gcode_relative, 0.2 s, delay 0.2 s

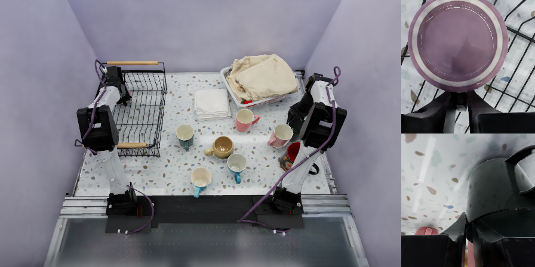R 368 -412 64, -1 0 -100, -87 -49 0, 9. L 505 399 77, 56 30 -78, 44 -90 -2, 12. Camera -183 2 957, 49 1 -87, -1 -100 -1

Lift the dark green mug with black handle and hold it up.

T1 G91 G1 X0.0 Y0.0 Z0.0 A0.0 B0.0 C0.0 S0.0
T2 G91 G1 X0.3 Y0.4 Z0.4 A0.0 B0.0 C0.0 S0.0
